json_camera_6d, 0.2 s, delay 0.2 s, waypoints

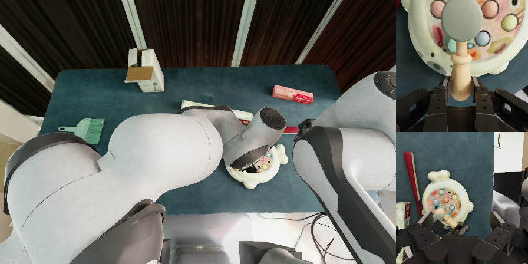R 292 66 605, 0 41 91, -3 91 -41, 85. L 154 125 803, -9 49 87, 69 66 -30, 29. Camera 879, 0 -41 -91
{"right": {"position": [0.292, 0.066, 0.605], "rotation": [1.000, 0.025, -0.013, -0.028, 0.914, -0.406], "gripper": 0.085}, "left": {"position": [0.154, 0.125, 0.803], "rotation": [0.717, -0.574, 0.396, 0.692, 0.658, -0.297], "gripper": 0.029}}

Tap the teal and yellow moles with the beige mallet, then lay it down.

{"right": {"position": [0.292, 0.066, 0.605], "rotation": [1.000, 0.025, -0.013, -0.028, 0.914, -0.406], "gripper": 0.085}, "left": {"position": [0.155, 0.113, 0.775], "rotation": [0.710, -0.577, 0.403, 0.698, 0.653, -0.295], "gripper": 0.000}}
